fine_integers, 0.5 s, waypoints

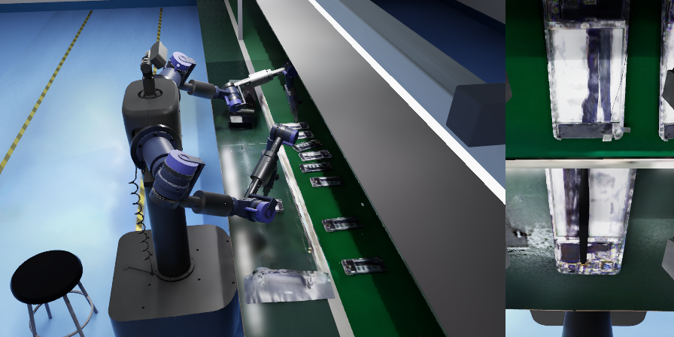R 373 -7 95, -14 0 -99, -1 -100 0, 90. L 672 714 76, 17 0 -99, -1 -100 0, 90. Camera 110 -1553 1289, 12 82 -56, 99 -14 0
37346,-660,9485,-31292,162,2254,8950,67244,71431,7598,-31280,134,-2613,9000

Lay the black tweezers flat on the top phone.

done
